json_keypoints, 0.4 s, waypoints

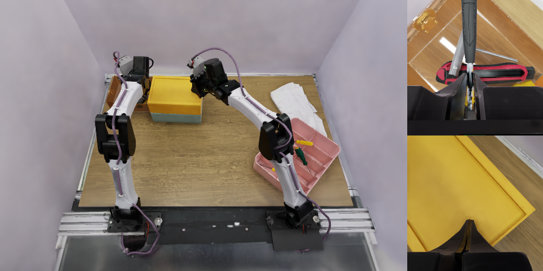R 531 80 164, 59 65 -48, 74 -67 0, 0. L 543 354 142, 57 56 -60, 67 -74 -6, 8. Camera -165 43 961, 50 -1 -87, -1 -100 0
{"right": {"points": [460.2, 1.3, 221.9, 523.2, 86.2, 164.1, 538.1, 72.8, 164.2]}, "left": {"points": [474.5, 287.6, 214.5, 552.3, 344.0, 141.2, 533.4, 364.9, 142.7]}}

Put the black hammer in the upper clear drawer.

{"right": {"points": [459.8, 0.0, 216.4, 521.3, 83.9, 155.7, 536.2, 70.5, 155.6]}, "left": {"points": [474.8, 288.0, 211.1, 553.7, 346.1, 141.1, 540.5, 361.1, 141.4]}}
